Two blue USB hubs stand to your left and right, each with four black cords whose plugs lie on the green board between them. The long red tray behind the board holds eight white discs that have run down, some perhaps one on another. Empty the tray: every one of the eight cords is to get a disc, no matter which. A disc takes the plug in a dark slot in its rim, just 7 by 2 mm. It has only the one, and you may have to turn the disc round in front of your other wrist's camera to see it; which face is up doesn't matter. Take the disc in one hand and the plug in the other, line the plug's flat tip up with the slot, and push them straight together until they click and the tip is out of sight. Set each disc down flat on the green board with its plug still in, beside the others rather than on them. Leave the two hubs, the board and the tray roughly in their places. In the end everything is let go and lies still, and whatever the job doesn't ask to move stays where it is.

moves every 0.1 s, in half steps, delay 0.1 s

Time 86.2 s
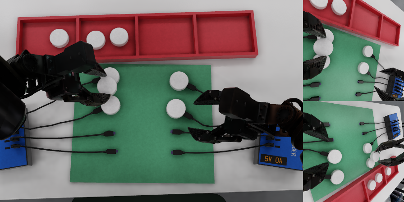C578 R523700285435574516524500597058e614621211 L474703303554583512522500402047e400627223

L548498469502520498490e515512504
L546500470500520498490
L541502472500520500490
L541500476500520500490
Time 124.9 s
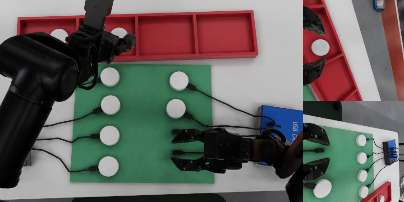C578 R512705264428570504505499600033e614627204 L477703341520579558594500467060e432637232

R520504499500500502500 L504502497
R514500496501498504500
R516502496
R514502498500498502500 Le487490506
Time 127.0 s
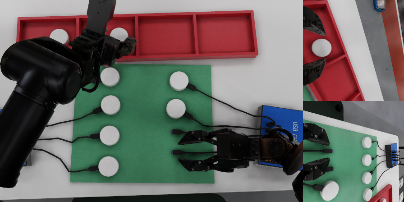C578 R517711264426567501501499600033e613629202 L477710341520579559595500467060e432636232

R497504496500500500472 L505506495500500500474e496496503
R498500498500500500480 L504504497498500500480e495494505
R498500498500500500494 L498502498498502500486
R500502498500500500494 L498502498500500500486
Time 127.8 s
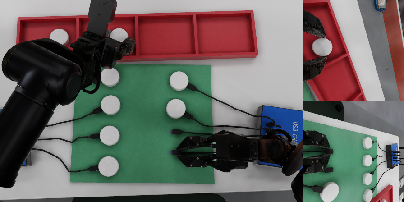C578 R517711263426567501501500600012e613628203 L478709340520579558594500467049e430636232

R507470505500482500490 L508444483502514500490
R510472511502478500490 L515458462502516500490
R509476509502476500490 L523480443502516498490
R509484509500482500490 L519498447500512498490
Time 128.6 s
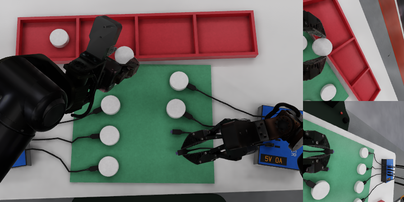C578 R519703264428567483476500597012e611627209 L483702321530579553587500450048e418640224

R500498502 L522500435500516498490
L517504445500512498490
L519504445500514500490
L522500437500518500490
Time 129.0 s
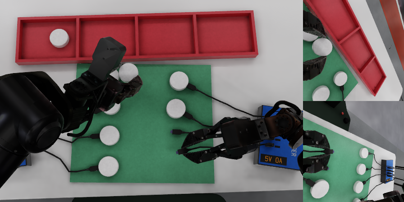C578 R519703264428567483476500597012e611627209 L486702312535579551582500443048e414641219

L518500451500512500490
L516502452500512500490
L520502439500518500490
L523504428500520500490
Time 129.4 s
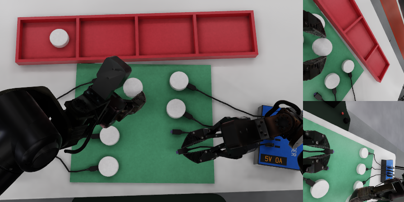C578 R519703264428567482476500597012e611627209 L490703300540579546575500434049e409642215

L523502430500520498490
L522502435500520498490
L520500439500520500490
L522500439500520500490
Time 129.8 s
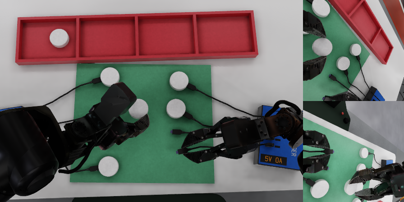C578 R519703264428567482476500597012e611627209 L493703288546579541567500426049e404641212

L520500441500520500490
L517502443500520500490
L517500447500520500490
L516500450500520500490
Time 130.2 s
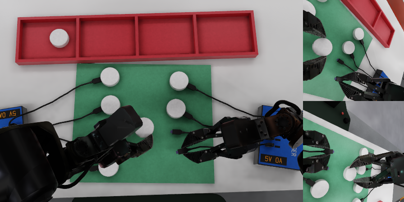C578 R519703264428567482476500597012e611627209 L497704275551579533554500416049e400639210

L516498453502520500490
L515498458500518500490
L515498458500520498490
L513498464502520498490
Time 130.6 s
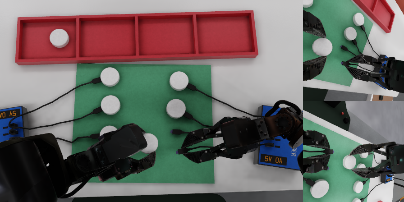C578 R519703264428567482476500597012e611627209 L500704267555579527544500410049e398637209

L509500462500520500490
L514498468500520500490
L513498476500518500490
L508498487500510500490
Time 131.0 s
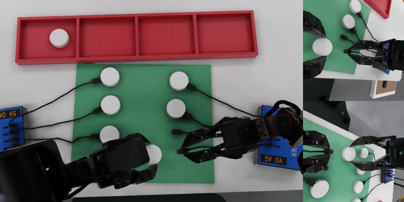C578 R519703264428567482476500597012e611627209 L502704261559579519531500405049e396634210

L512498496502510500490
L516498500502514500490
L514498500500512500490
L515498504500512500490
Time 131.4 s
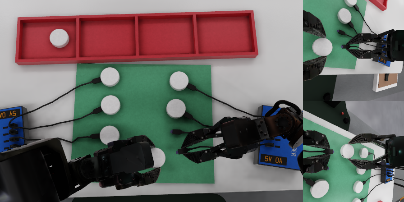C578 R519703264428567482476500597012e611627209 L504704259560579514523500403049e396633213

L517500504500514500490
L515500504500512500490
L510500503500510500490
L510498503502510498490
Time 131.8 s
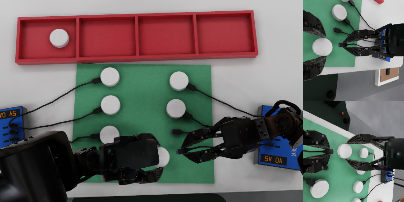C578 R519703264428567482476500597012e611627209 L507704260560579508514500401049e398632216

L506498503502506498490
hold
hold
hold
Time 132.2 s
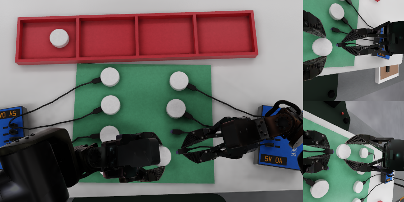C578 R519703264428567482476500597012e611627210 L508704260561579507511500401049e399631217

R500500500500496500490 L502498498500508500490
R500502500500490500490 L503498496500514500490
R500502502500484500490 L502498498500524500490
R503502504498478500490 L503498494500532500490
R501500506500482500490 L502498498500532502490
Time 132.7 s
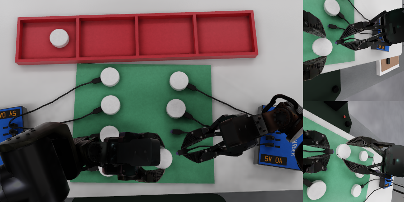C578 R519703263430567475467500594012e609628212 L508704259562578498497500400049e399629220

R501502506500488500490 L501498496500532502490
R502502502500492500490 L502498500502526500490
L500500502502520500490
L500500500500510500490
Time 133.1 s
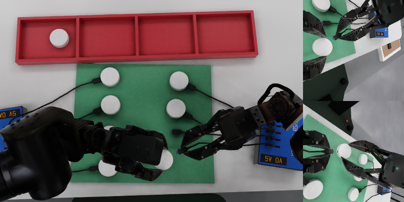C578 R519703264432567470460500592012e605629215 L508703258560579486477500403049e401626224

hold
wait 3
R498500498
R494500497
R492502497
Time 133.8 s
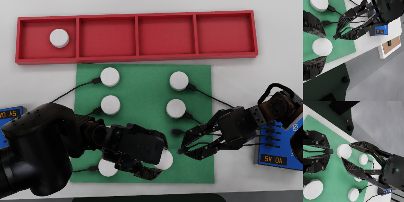C578 R519703264432567470459500591012e605629215 L508703258560579484474500403049e401626225

R492502497
R494502497
R494500497
R491500495
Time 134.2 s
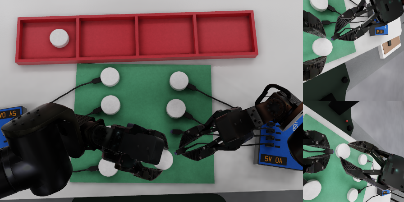C578 R518703264432567470459500591012e605629215 L508703258560579484474500403049e401626225

R493502495
R493502495
R494502497
R489500495
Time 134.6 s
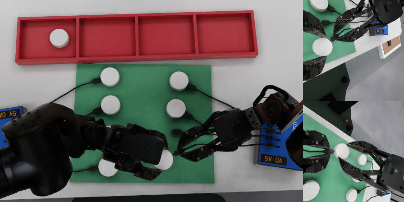C578 R517703263432567470459500591012e605629215 L508703258560579484474500403049e401626225

R487500494
R489500493
R485500492
R481498490
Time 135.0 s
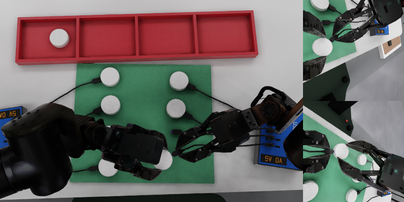C578 R516704263433568470460500591012e605629215 L508704258559579484474500403049e401626225

R478498489
R483498490 L504496499
R489496493 L504496501
R489496493 L504496501
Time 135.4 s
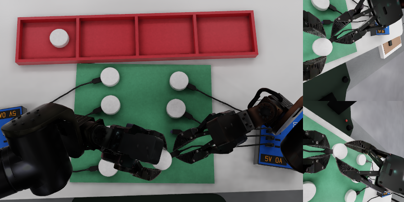C578 R515704262433568470460500592012e604630215 L508704258559579484474499403049e401626225

R489496495 L504496501
R489496495 L504496501
R489496495 L504496501
R489496495 L504496501
R489496495 L504496501
R494496497500498502519 L504496501
R498496498500498502519 L504496501
R502498500500498502516 L504496501
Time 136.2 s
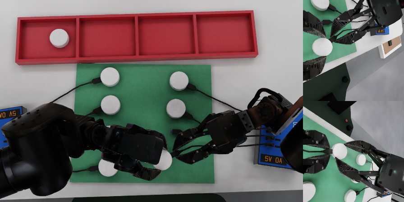C578 R514704262433567470459500591018e604630215 L508704258559579484474500403049e401626225

R511500505500500500507
R511488507
R513478508
R522470513500508500500 L507504495500494500490
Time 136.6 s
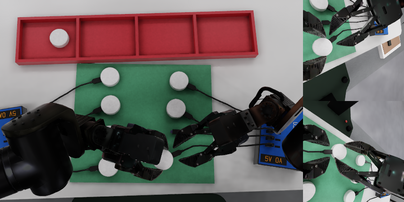C578 R515702262432567469459500591029e605629215 L509703258560579484474500403049e401626225

R530466516500514500500 L515506492500486500490
R527478519500518500500 L529510478498478500490
R517492520500520500500 L538512471498472500490
R503510520500520500500 L536516469498470498490
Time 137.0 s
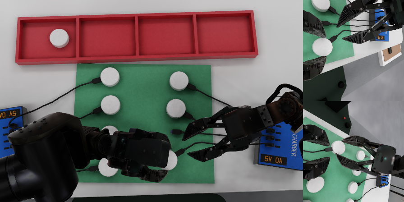C578 R520697266430567476468500595029e609626213 L512705257561579493487501401049e402629223

R495520523500520500500 L527522476498470498490
R490522519498520500500 L512526484498476500490
R490520519498520500500 L506526487498482500490
R492518519500520500500 L501520494498490500490
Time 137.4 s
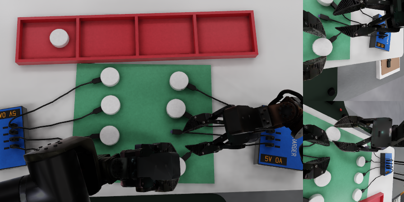C578 R519701271427567487482500598029e610627211 L517709254561579505507501400049e405636219

R492516517500520502500 L501514494
R494514513500520502500 L500508498500498500514
R496516513500520500500 L498504498500500500511
R497510508498514500500 L497504496498500500509
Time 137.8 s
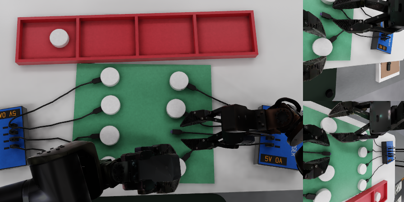C578 R518704275425567498497499600029e610628209 L517711254561579506510500401053e405638217

R497506504498510500500
R499504504500506500500 L496490499
L492476499
L477460511502492500500
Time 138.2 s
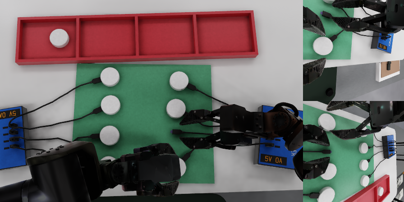C578 R517705276426567502503500600029e610629208 L517710253561579506510499401059e405637217

L460454521502486500500
L450470535500486500500
L450488547500486498500
L454498548500488500500
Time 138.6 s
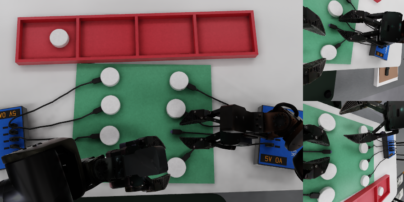C578 R518705276426567503503500600029e610629208 L509702258561579511518500402059e400634215

L452502549500488500500
L452500553500486500500e486496488
L451502553500486502500e489498489
L452504549498486500500
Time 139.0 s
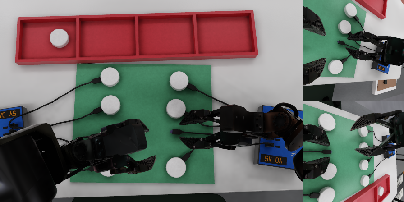C578 R518705276425567503503500600029e610629208 L500702269559579517527500404059e396632213

L449504553498486500500
L454504548500488500500
L456502548500488500500
L452502553500486500500
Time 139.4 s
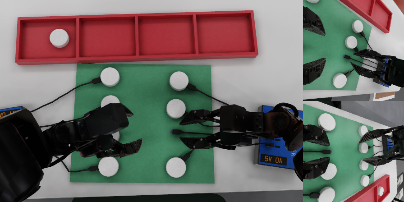C578 R518705276425567503503500600029e610629208 L491703278558579522535500406059e394631212

L458500546500488500500
L458500546500486500500
L452500553500484500500
L459500544500488500500
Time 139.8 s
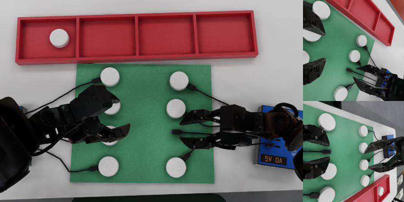C578 R518705276425567503503500600029e610629208 L483703288556579527544500410059e393630212

L461500543500488500500
L456500550500484500500
L465498539500488500500
L467498539500488500500
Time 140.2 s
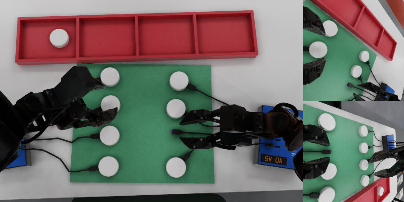C578 R518705276425567503503500600029e610629208 L474703297552579532552500415059e393629213

L460498550500484500500
L470498536500488500500
L470498534500490500500
L463502543500486500500
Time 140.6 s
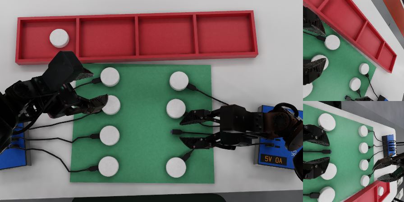C578 R518705276425567503503500600029e610629208 L468703304549579536559500419059e394629214

L455500554500480500500
L456498552500480498500
L458498548500482500500
L458498548500482500500
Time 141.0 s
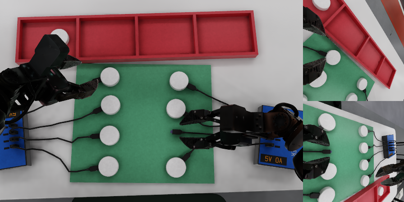C578 R518705276425567503503500600029e610629208 L460703314544579542569500427059e396629216

L465498543500482498500
L463500541500480500500e517512508
L465500539500480500500e519512508
L469500536500482498500
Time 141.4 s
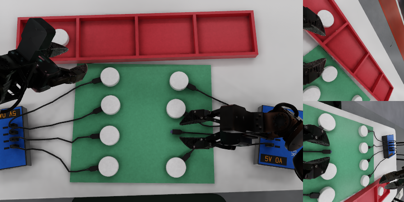C578 R518705276425567503503500600029e610629208 L452703323538579548578501437059e398630218

L468504532500482500500
L470500532500480500500
L476498529500482498500
L476498529500482498500
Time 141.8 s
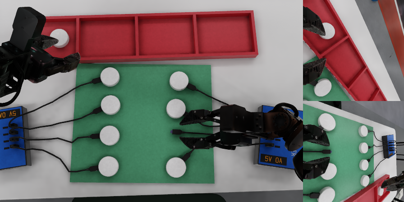C578 R518705276425567503503500600029e610629208 L446703329532579553585501448059e402632220

L477500527500480500500
L481500525500482500500
L490500513500490498500
L489500511498490498500
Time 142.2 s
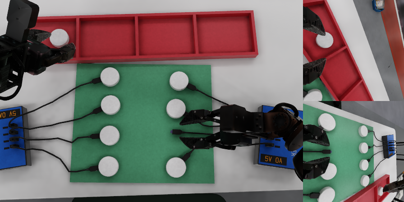C578 R518705276425567503503500600029e610629208 L442703334525579556591501459059e405633222

L488500514500488500500
L492498513500488500500
L491500509500488498500
L491502509500488498500
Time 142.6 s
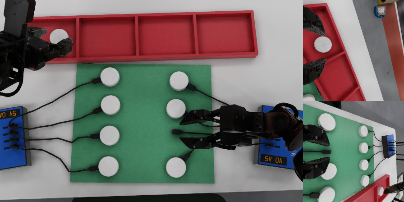C578 R518705276425567503503500600029e610629208 L439703337520579558594501466059e407633223

L491502507500488498500
L495504505498490498500
L497504504498492500500
hold
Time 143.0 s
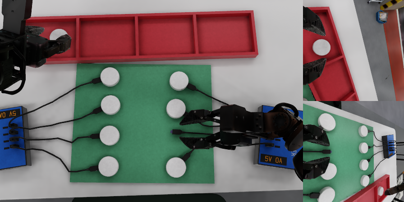C578 R518705276425567503503500600029e610629208 L437703339516579560597500474059e409634224

hold
hold
hold
R498506498500502500500 L500508500
R494514497 L502516500
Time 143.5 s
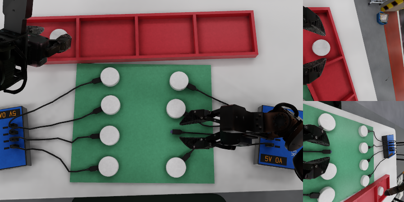C578 R517706276425567503504500600029e610629208 L437703339515579560597500475059e410634224

R493524493500504500500 L504528499
R493532495 L506538497
R497530494 L503536496
R500520498 L501526496
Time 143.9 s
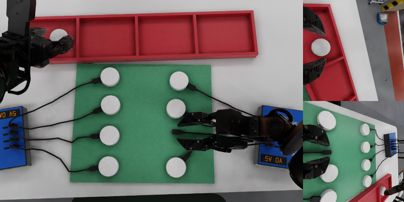C578 R516710276425566505506500600029e609631207 L438708340515579560597500475059e411635224

R502510500500500498476 L501514496500500500475
R500506500500500498476 L501510496500500500475
R500502500500500500482 L502506498500500500481
R500500500500500500494 L502504498500500500486
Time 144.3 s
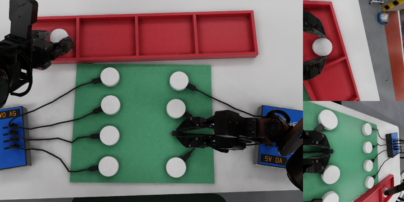C578 R516712275426567505506500600012e608632207 L438710339515579560597500475048e412636224

R500500500500500500494 L500504498500500500486
R500500500500500500494 L500504498498500500486
R500494500 L500490498
R500488500 L500476498
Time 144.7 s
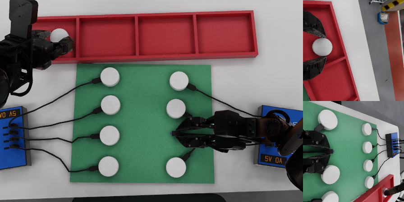C578 R516712275426567504506500600012e608631208 L438710339515579560597500475048e411636224

R502480502500492500490 L509458491502506500490
R505474505500484500490 L515444488504512499490
R510478511502478500490 L530462470502514500490
R507482509502474500490 L545484456500514500490
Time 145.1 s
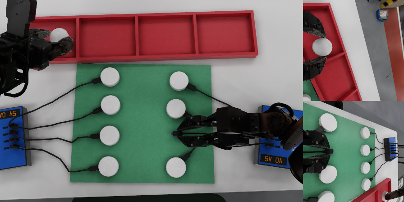C578 R517708275426567498498500600012e608630209 L440703336518579559595500470048e408635223

R507488509500480500490 L541498458500512500490
R507488509500480500490 L539498459500512500490
R509488507500476500490 L542498452500514500490
R505488509502482500490 L539500459502512500490
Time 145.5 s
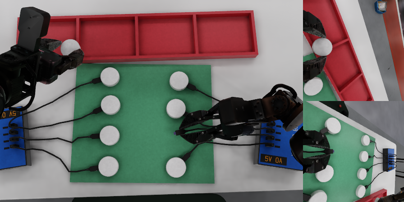C578 R518705276427567485480500598012e605630215 L449702327524579557592500462048e406637218

R505492509502488500490 L539502457500512500490
R504494503500486500490 L548502449500514500490
R503496504500490498490 L539500461500512500490
R501498504 L539502459500512500490
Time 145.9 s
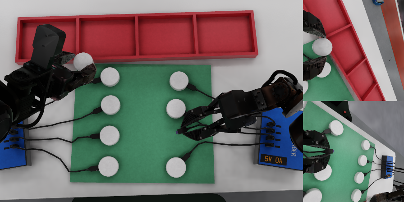C578 R519703277429567478470500595012e601630219 L459702317529579554588499453048e404639213

L542500452500514502490
L535502461500512500490
L537502461500512500490
L542500454500514500490
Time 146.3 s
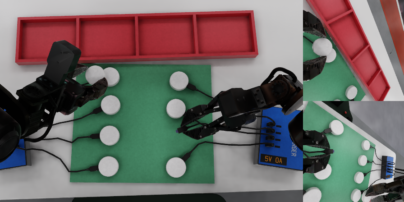C578 R519703277429567478470500595012e601629219 L465702311533579552585500447048e403640211

L533502463500512500490
L530502464500512500490
L539500457500516500490
L552500449500520500490
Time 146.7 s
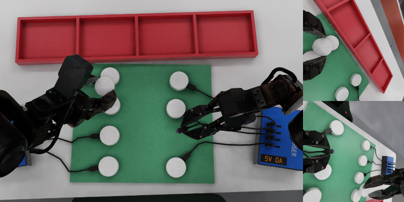C578 R519703277429567477469500595012e601629219 L474702301539579548578499438048e402641209

L546502450500518500490e503508490
L544502452500518500490e501508490
L546502452500518500490
L543500456500518500490
